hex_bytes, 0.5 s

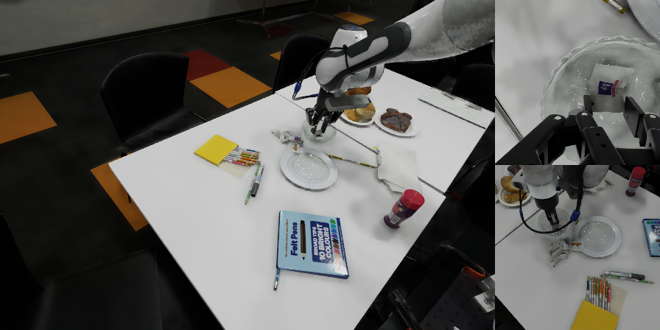R 310 562 758, 1 100 -2, -97 0 -24, 38. Camera 603, 6 71 70, 100 -9 0

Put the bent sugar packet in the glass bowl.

7FE808800802807803727
